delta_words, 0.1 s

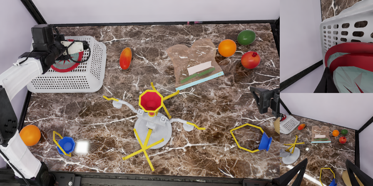R 316 557 261, -24 58 78, 96 0 29, 94. L -365 721 570, 2 63 78, -2 78 -63, 0. Camera 850, -7 91 41, 100 7 0

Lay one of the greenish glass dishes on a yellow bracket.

R open 1 L right 3 down 18 near 27 tipnear 4
